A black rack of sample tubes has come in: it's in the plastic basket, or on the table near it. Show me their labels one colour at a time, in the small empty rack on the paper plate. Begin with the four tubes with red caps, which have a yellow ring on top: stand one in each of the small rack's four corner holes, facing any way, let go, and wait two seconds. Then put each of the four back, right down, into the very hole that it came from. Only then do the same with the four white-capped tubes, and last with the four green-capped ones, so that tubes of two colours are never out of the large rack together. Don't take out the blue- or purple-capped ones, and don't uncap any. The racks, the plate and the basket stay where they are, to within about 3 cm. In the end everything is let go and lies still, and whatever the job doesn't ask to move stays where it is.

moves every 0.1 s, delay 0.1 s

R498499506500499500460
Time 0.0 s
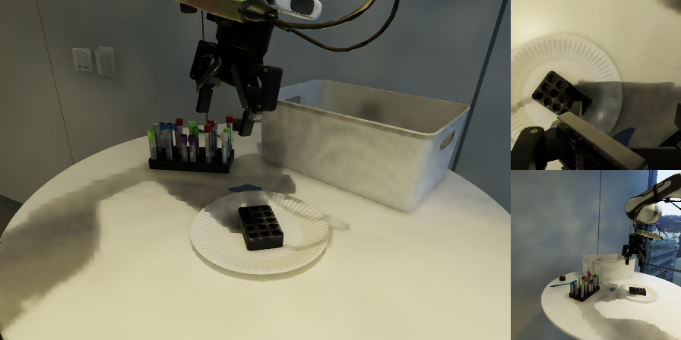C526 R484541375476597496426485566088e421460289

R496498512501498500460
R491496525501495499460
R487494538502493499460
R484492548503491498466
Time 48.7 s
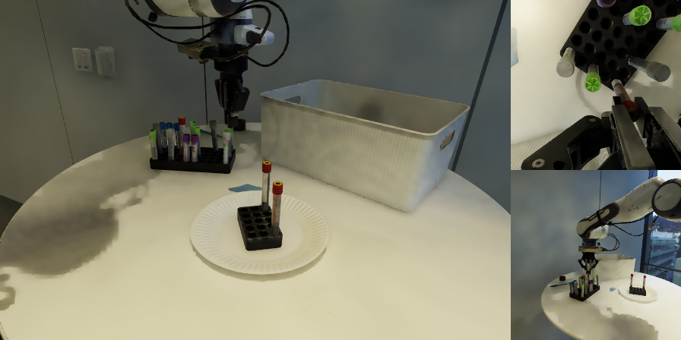C526 R484561444500600500453500588016e436471337

R499497497500500500485
R500499499500500500485
R500500500500500500485
hold
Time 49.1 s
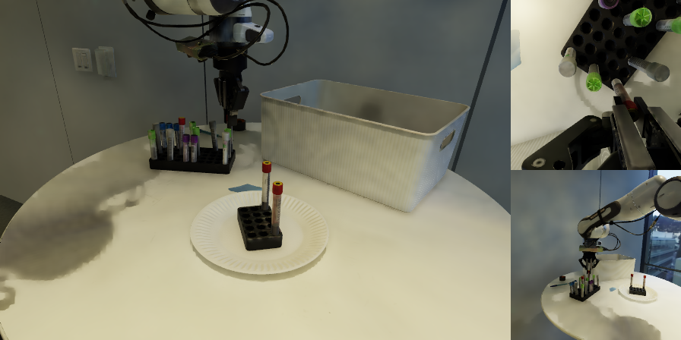C526 R484560443500600500453500588016e435470335

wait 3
R500496500498500500490
R499492499498500501490
R499487499
R498483499
R498477499
R499474499
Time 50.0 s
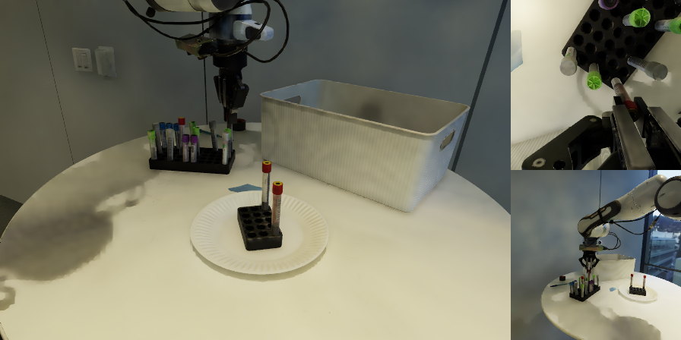C526 R484558443500600500453500588016e435470335

R499466499
R499460500
R500449495
R501440491
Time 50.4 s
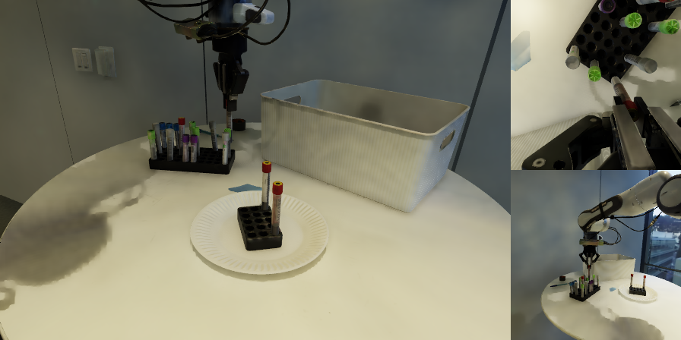C526 R483548443500600500453500588016e434469333

R503447478
R506457467498499500490
R507470461497498500490
R508485454497497500490
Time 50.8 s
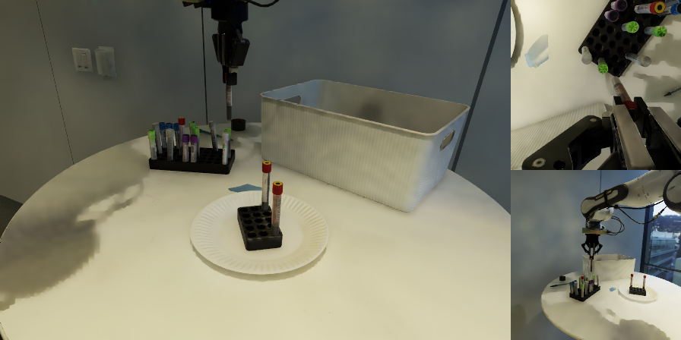C526 R484534437499600500454499589016e433467328

R508496449498496500490
R508503445498496499490
R506504455499496499490
R507507456500496498490
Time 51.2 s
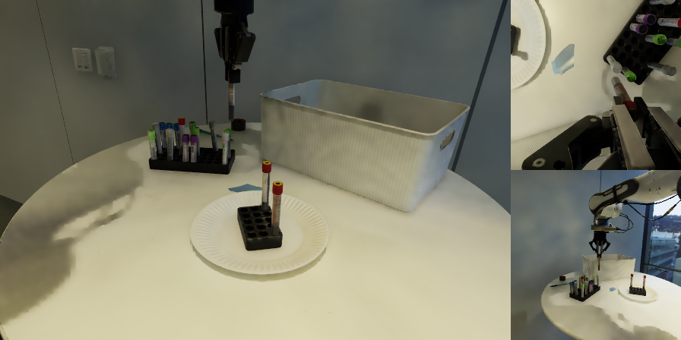C526 R486533424497600499453500588016e431463319

R508509456500496497490
R510513452500496497490
R509510461501496497490
R509510459501496497490
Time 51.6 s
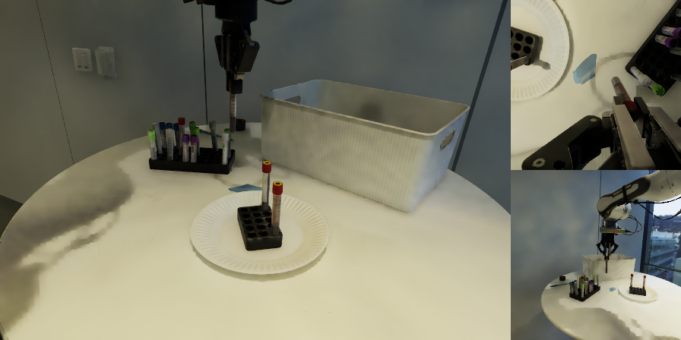C526 R487535414497600499452500588016e429461311

R509510457501496497490
R510511453500496497490
R509508461500496497490
R509508460500496497490
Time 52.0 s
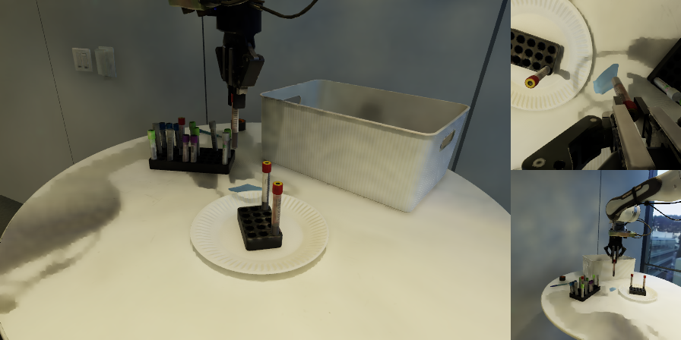C526 R489540400497600499450499587016e426460301

R510509459501496497490
R511511455501496497490
R510508462501496497490
R510508464500496497490
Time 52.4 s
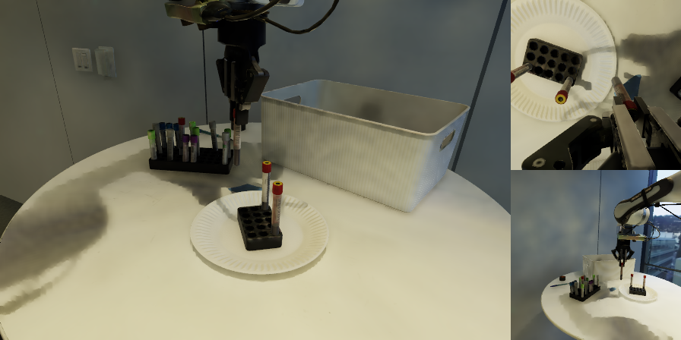C526 R491544389497600500449499586016e423460293

R509507468500496496490
R509507471500496496490
R509506474500497497490
R509504478500497497490
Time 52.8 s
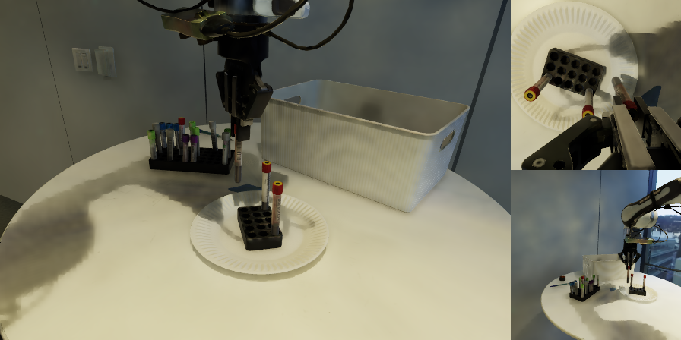C526 R491546382497600500448499586016e421460288

R509501484500497497490
R509502489500497497490
R509503493500497497490
R510505495500498497490
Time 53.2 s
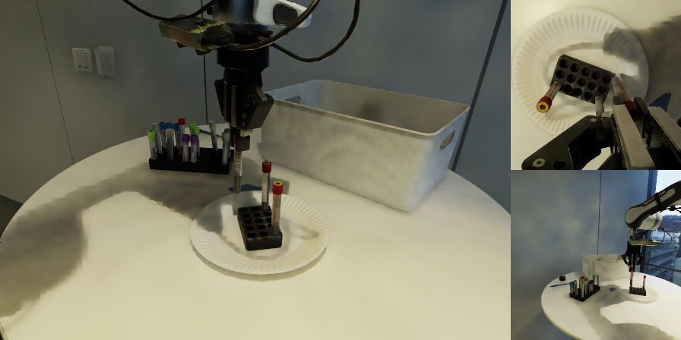C526 R491549377497600500448498585016e419461285

R510505495500498496490
R510505495500498496490
R510504494499498497490
R510501495499498497490
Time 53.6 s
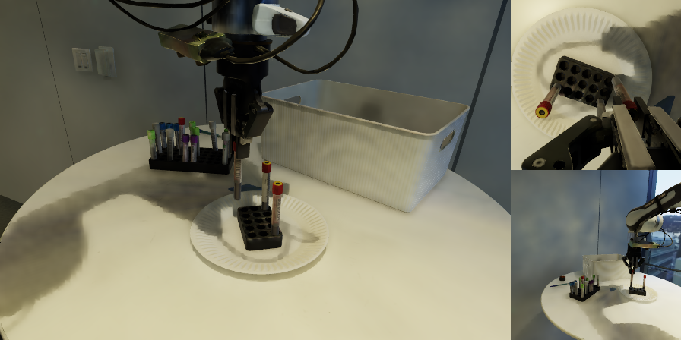C526 R491552377497600500448498585016e419461285

R510498496499498497490
R511496497500498497490
R511495497500498497490
R511495497500498497490
R510495497500497497490
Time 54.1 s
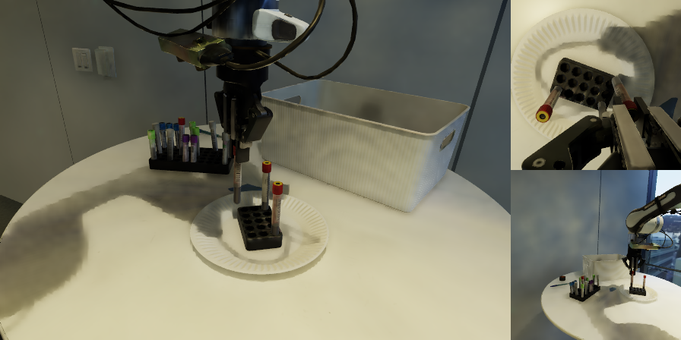C526 R491553376498600500448499585016e419461284

R508496498500498497490
R506496499
R503497500
R502499501
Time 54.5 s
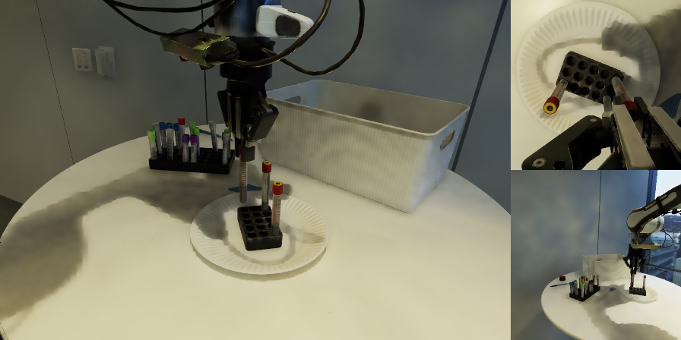C526 R493552376500600500446500584016e419461284

R501500501
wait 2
R500503502
R500506503
R500508504
R500511504
R499514503
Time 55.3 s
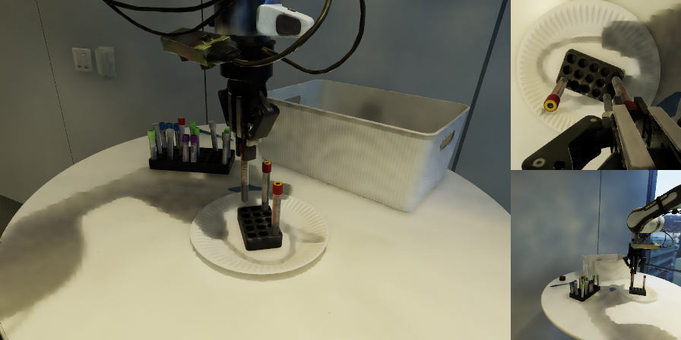C526 R494552376501600501446500584016e419461284

R499514503
R499512502
R499509502
R499506501
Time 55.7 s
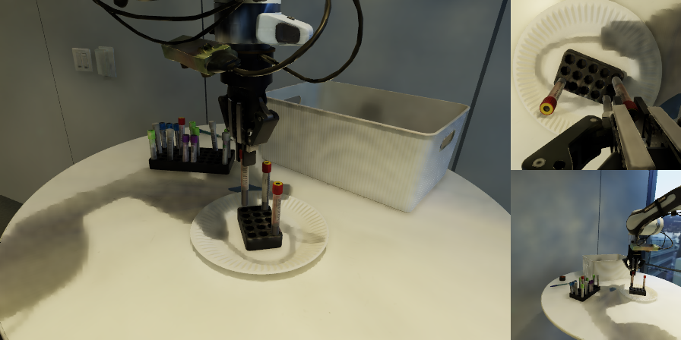C526 R494554376501600501446500584016e419461285

R499505501
R499505501
R499504501
R499503501
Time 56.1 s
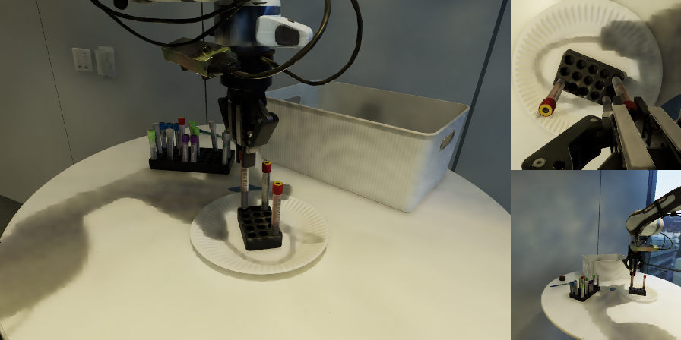C526 R494555376501600500446500584016e419461285

R500502501
R500504501
R499506501
R499506501
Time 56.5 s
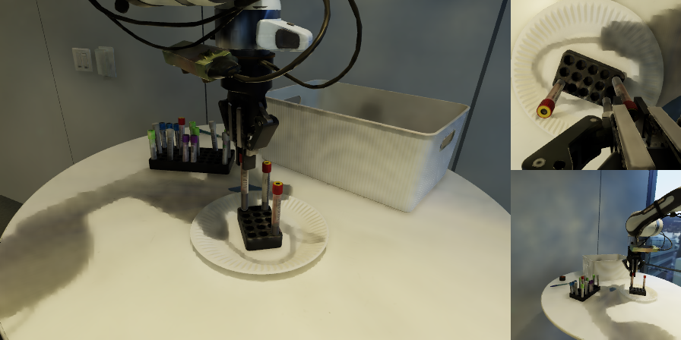C526 R494556376501600500446500584016e420461286

R499507500
R499508500
R500507500
R500506500
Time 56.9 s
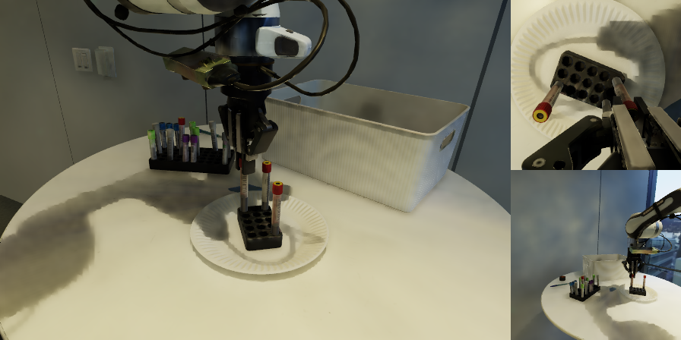C526 R493558377501600500446500584016e420461286

R500505500
R500503500
hold
hold
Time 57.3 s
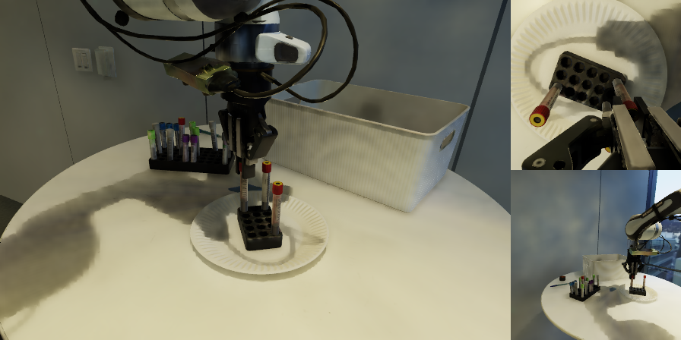C526 R493560377501600500446500584016e420460287

hold
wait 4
R499499500500500501515
R499499500500500501515
R499499500500500501515
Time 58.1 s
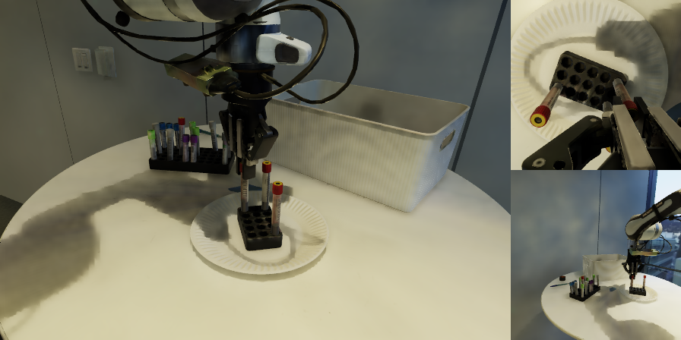C526 R494560377501600500446500584024e420460287

R499499500500500501507
R498499500
R498499501
hold
hold
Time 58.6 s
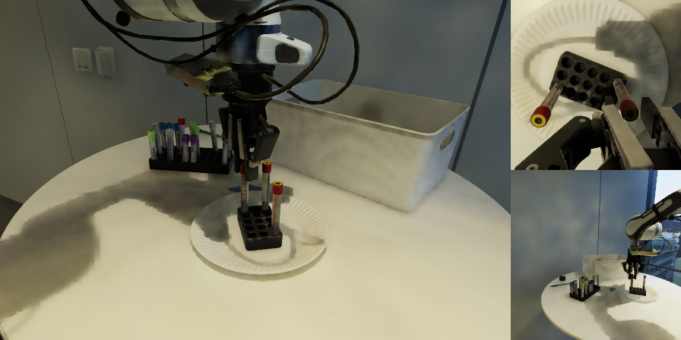C526 R494560377500600500446500584031e420460287

hold
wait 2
R498492498
R497485497498499501500
R497478497
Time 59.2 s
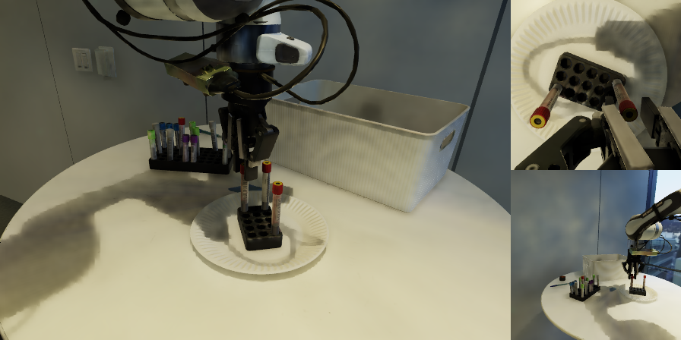C526 R493559376499600500446500584031e420460287

R498472498
R494468506
R489466513
R482471524500501499500
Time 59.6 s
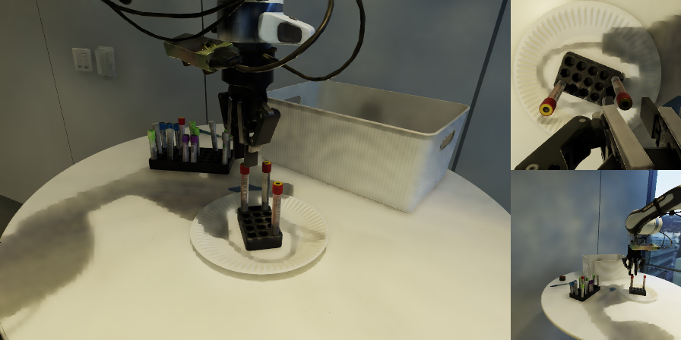C526 R493551377499600499446500584031e420461286

R477477533
R474484537499503499500
R474491540498503500500
R476496542497504500500
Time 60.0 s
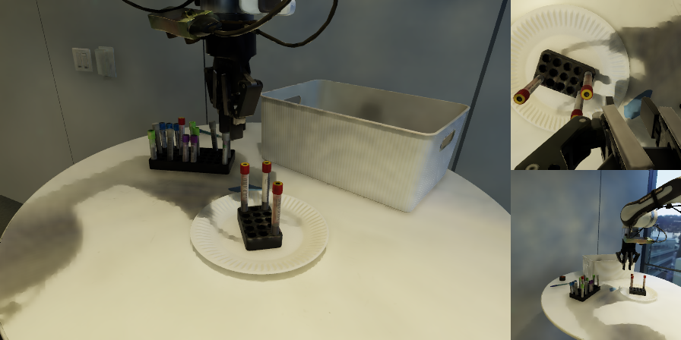C526 R486545386499600501446499584031e420460287

R478499544496504500500
R485501535496504500500
R485503536496504500500
R485504538497504500500
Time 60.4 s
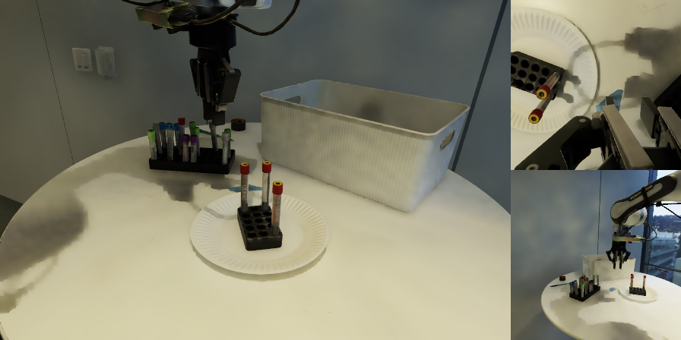C526 R478544398499600499447500585031e422460294

R482505542497504500500
R485505535497504500500
R483505536497504500500
R482505538496504500500
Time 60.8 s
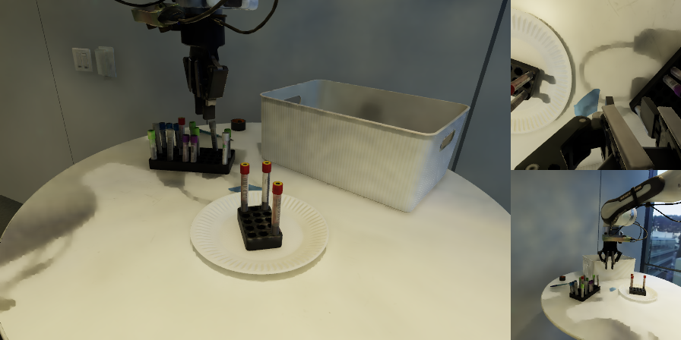C526 R473545407499600498448501586031e423460301

R480505542496504500500
R484504535497504500500
R483505537497504500500
R482505538497504500500
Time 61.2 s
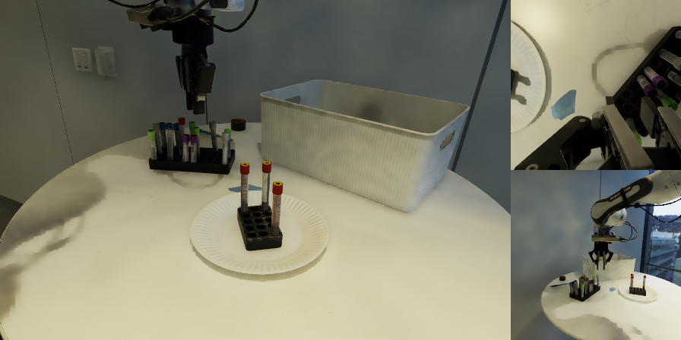C526 R467546417499600497450502586031e425461309

R479505541497504500500
R483505535498504500500
R484506532498503500500
R487507528498503500500
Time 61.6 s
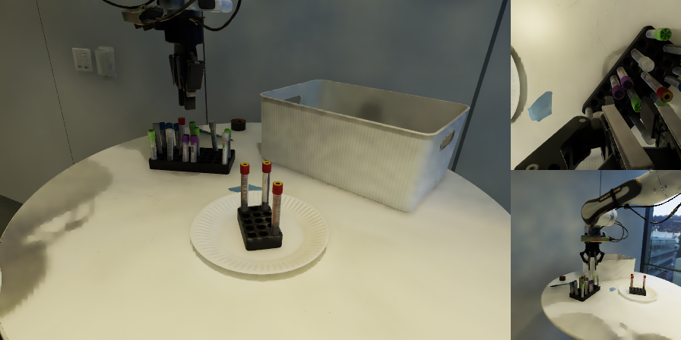C526 R462546427499600496451503587031e426462317

R488506526498503500500
R489506523498503500500
R490506520498503500500
R494505514498503500500
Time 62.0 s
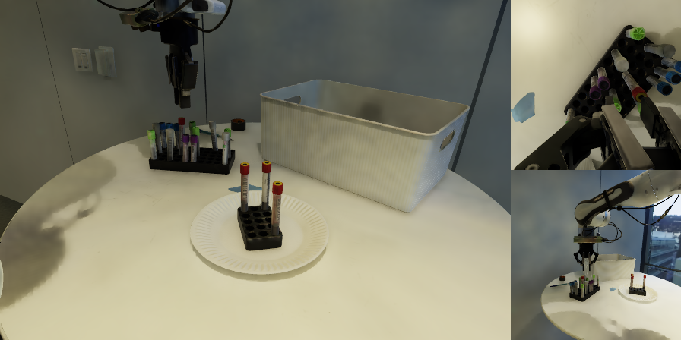C526 R458548435499600495452504588031e427464323

R496507510499503500500
R498509507
R498511505
R498512506
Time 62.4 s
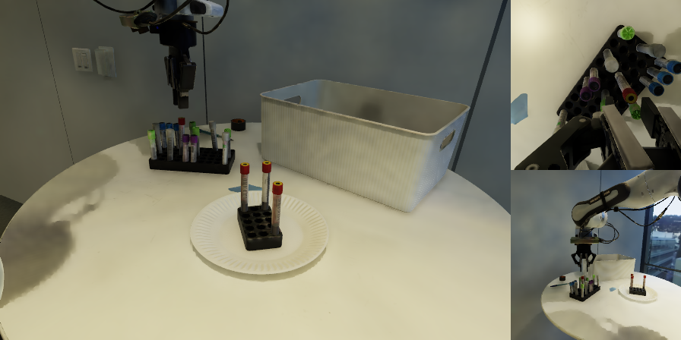C526 R457549436498600494452504588031e428465325

R498513507
R498512507
R498510507
R499507507
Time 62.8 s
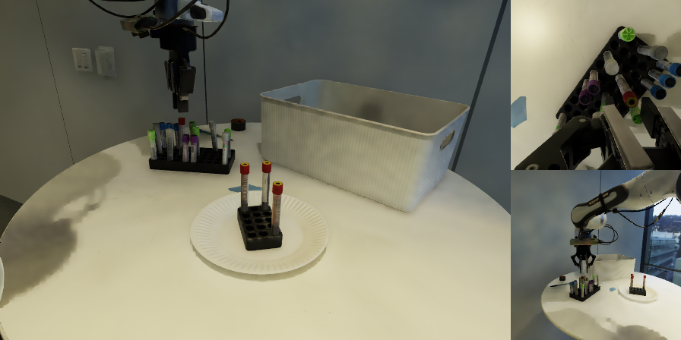C526 R457551436498600493452505588031e428465326

R499506506
R499505506
R499505506
R499505505
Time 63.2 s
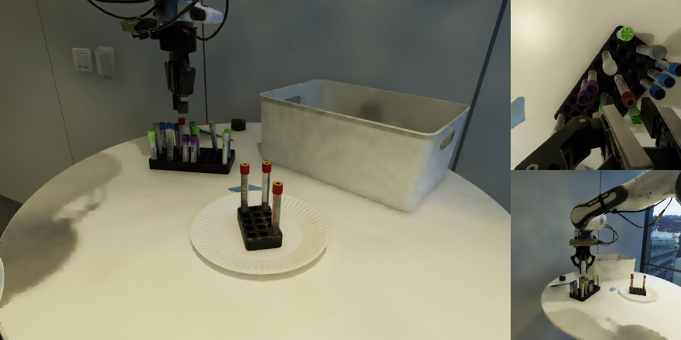C526 R456552437498600494453505588031e428465326

R500504503
R501502501
hold
R502499499
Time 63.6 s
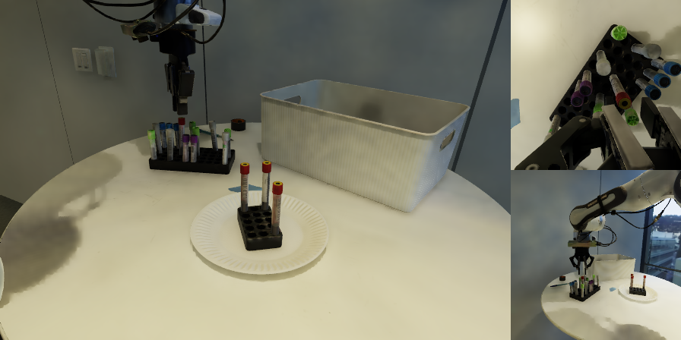C526 R456553438498600494454504589031e428465327

R502499498
R502499498
R501499498
hold
hold
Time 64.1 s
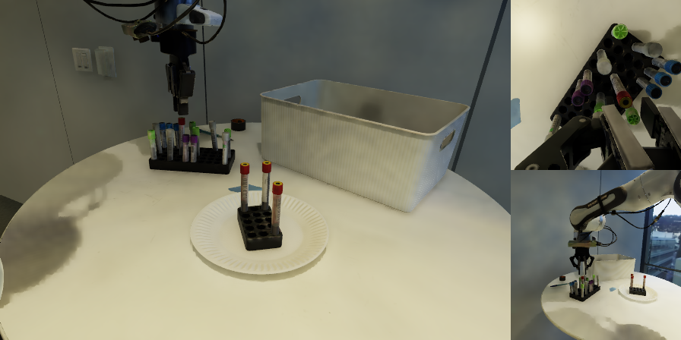C526 R456553438498600494454504589031e428465327

hold
R500504499
R501508499
R501515499
R501520499
R500522499
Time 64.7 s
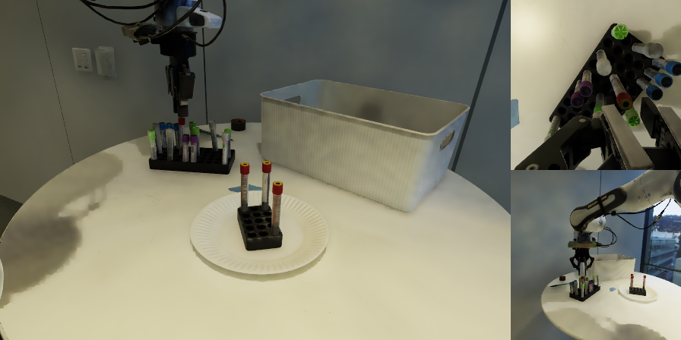C526 R456555438498600495454504589031e428466327

R500521500
R501515500
R501510501
R501505501
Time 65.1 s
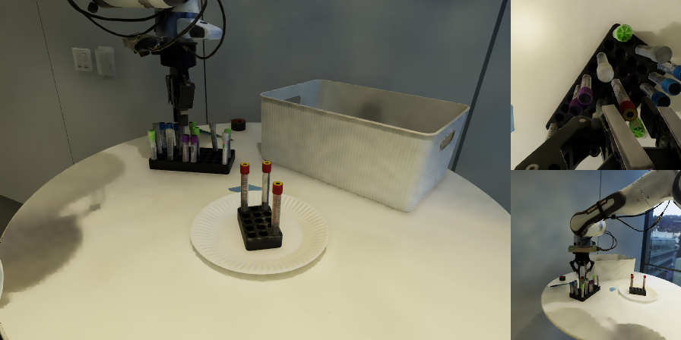C526 R456560438498600494454504589031e428466328

R501503501
R501503501
R501503501
R501503501499500499470
R501503500499500499470
